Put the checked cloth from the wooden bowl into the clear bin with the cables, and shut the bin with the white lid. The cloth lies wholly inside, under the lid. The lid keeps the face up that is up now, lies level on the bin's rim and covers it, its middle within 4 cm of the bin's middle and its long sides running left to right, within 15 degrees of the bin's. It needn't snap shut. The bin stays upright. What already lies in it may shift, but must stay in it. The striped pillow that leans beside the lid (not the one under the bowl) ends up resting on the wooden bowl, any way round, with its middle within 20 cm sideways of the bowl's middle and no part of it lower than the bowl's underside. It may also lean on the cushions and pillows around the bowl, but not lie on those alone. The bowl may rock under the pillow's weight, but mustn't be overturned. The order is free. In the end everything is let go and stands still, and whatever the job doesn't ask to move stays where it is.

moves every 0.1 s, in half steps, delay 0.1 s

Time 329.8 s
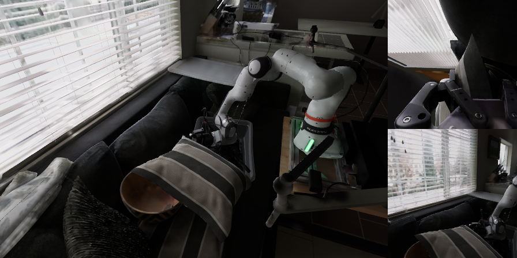C537 R486711500413476458482597482056e593618535

R499500503498500501460
hold
hold
hold
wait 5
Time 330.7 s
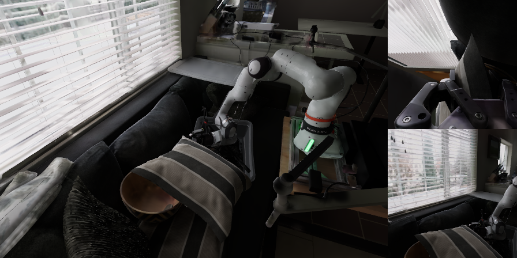C537 R486711500413475458482597481055e593618535

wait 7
R502498499499500498490
R499496498
R499488498496498493490
R499482498494498489490
R499474498490496484490
R501468496489494479490
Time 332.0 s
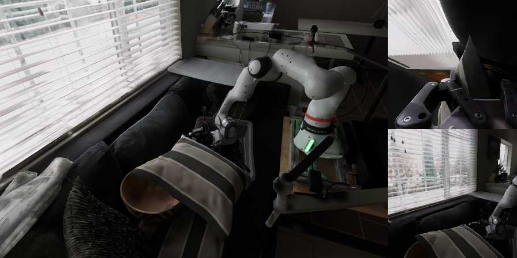C537 R485709501413474459482596479054e594618535

R502462493488494477490
R502458493487494475490
R504456492487494473490
R506458492486496471490
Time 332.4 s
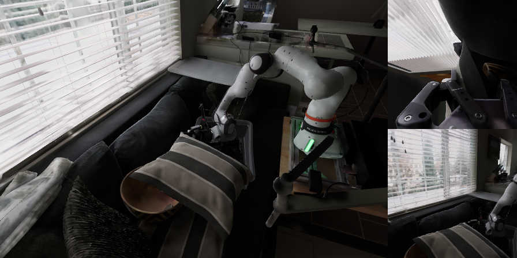C537 R484705502412477458489595472051e594613536

R506458492486496471490
R507456489486496471490
R507456489485496473490
R507454489485496473490
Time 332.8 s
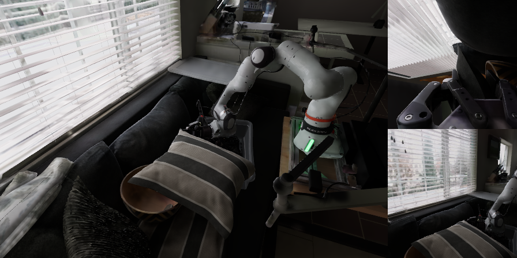C537 R483700503411483457498594467049e595605537

R509456490483496474490
R509456490483498476490
R509460490485498480490
R509464490485500482490
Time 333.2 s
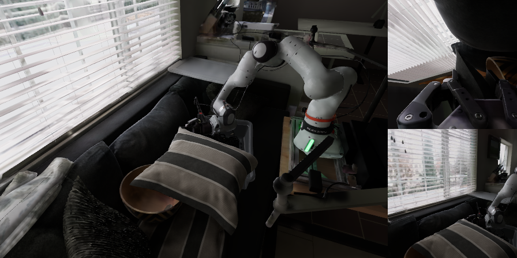C537 R483697503411488455507593463049e595598536

R507472489489502485490
R507478489490502489490
R507480489490502491490
R506482492490502491490
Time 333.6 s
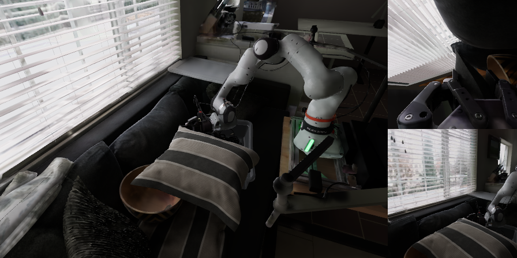C537 R483695503411490455510592461048e595595536

R506482492491502492490
R504482492494502494490
R504486494496500495490
R503492497
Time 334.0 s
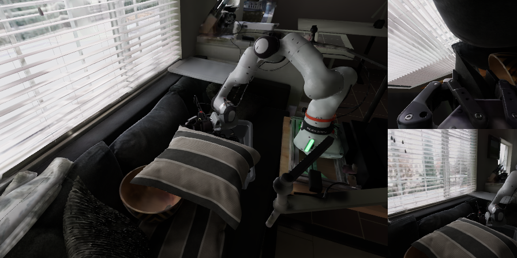C537 R483693502411491456512590458048e596593536

hold
hold
R498504501
R498506501
